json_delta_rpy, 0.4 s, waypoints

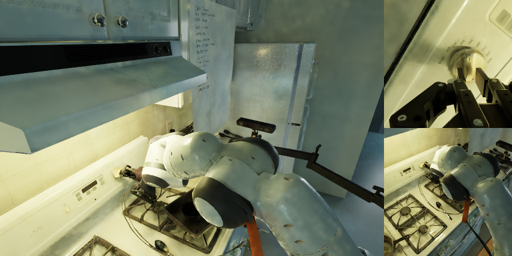R 833 -218 192, 96 0 -27, 22 57 79, 22. Camera 175 351 763, 43 -81 -39, -88 -47 0

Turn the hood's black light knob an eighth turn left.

{"arm": {"position": {"x": -136.9, "y": -36.9, "z": 102.9}, "rotation": {"roll": 16.1, "pitch": 4.4, "yaw": -9.2}}}
